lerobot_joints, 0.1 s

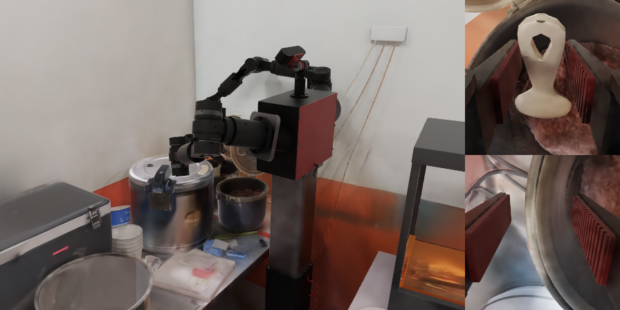R joints 4 68 111 46 -7 36 71, 655 -243 200, 20 4 -98, -87 -45 -19, 46. L joints 14 101 -8 -42 -66 16 26, 508 -288 239, 26 -77 -57, -84 10 -53, 33. Camera -763 1386 1045, 55 -76 -34, -81 -59 0
{"right_j1.pos": 4.0, "right_j2.pos": 68.1, "right_j3.pos": 111.2, "right_j4.pos": 45.6, "right_j5.pos": -7.3, "right_j6.pos": 35.9, "right_j7.pos": 70.9, "right_grip.pos": 54, "left_j1.pos": 14.1, "left_j2.pos": 100.8, "left_j3.pos": -7.8, "left_j4.pos": -41.8, "left_j5.pos": -65.6, "left_j6.pos": 15.7, "left_j7.pos": 26.4, "left_grip.pos": 38}

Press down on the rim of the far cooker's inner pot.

{"right_j1.pos": 3.8, "right_j2.pos": 67.7, "right_j3.pos": 111.6, "right_j4.pos": 46.0, "right_j5.pos": -7.3, "right_j6.pos": 35.4, "right_j7.pos": 70.2, "right_grip.pos": 56, "left_j1.pos": 13.6, "left_j2.pos": 100.5, "left_j3.pos": -6.7, "left_j4.pos": -42.2, "left_j5.pos": -65.5, "left_j6.pos": 15.4, "left_j7.pos": 25.6, "left_grip.pos": 0}
